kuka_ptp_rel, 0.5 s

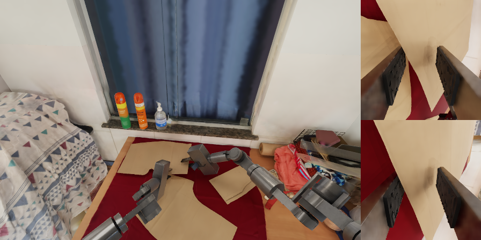R joints 150 -89 -141 -25 91 47 -157, 674 -25 47, 35 68 -64, 29 57 77, 32. L joints -97 -102 137 -81 32 51 -129, 611 65 46, 73 -26 -64, 60 -21 77, 31. Torso joints 400. Base. Camera 55 -2 829, 79 0 -61, 0 -100 -1

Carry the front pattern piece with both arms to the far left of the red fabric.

R: PTP_REL {A1 -1.96, A2 4.72, A3 -0.27, A4 -7.93, A5 -2.03, A6 1.14, A7 3.86}
R: GRIP(34.9)
L: PTP_REL {A1 2.21, A2 3.68, A3 4.02, A4 -5.56, A5 0.39, A6 3.25, A7 -2.66}
L: GRIP(35.6)
SET_base({forward 0.3, left 0.1, turn_left 0.02})
